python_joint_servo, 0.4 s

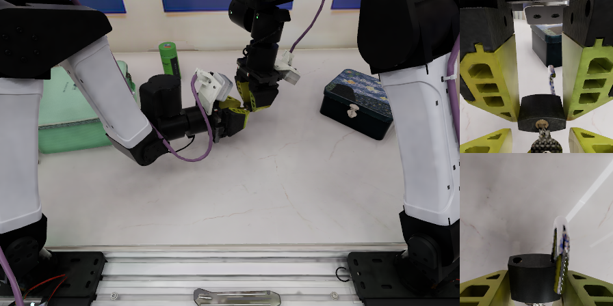R joints 31 126 111 -76 -11 92, 346 -57 95, -12 15 -98, -87 -49 3, 31. L joints -37 119 37 74 23 4, 332 -33 89, 48 -86 -15, -87 -49 0, 34. Camera -150 -21 477, 67 2 -74, 1 -100 -3
right.servo_j([0.547, 2.201, 1.942, -1.329, -0.185, 1.609])
right.gripper.move(0.031)
left.servo_j([-0.651, 2.072, 0.643, 1.285, 0.401, 0.067])
left.gripper.move(0.034)

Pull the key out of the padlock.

right.servo_j([0.529, 2.199, 1.947, -1.332, -0.134, 1.606])
right.gripper.move(0.000)
left.servo_j([-0.641, 2.032, 0.620, 1.275, 0.415, 0.074])
